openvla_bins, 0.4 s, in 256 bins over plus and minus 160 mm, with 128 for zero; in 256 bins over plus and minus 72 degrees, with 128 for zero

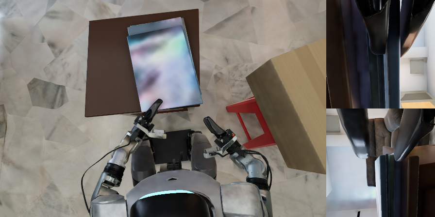R 148 40 766, -67 -73 13, 5 13 99, 29. L -17 -17 787, 56 -82 8, -5 -13 -99, 12. Camera 1570, -5 -13 -99

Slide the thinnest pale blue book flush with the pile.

128 128 128 128 128 128 99 128 128 127 128 128 128 98
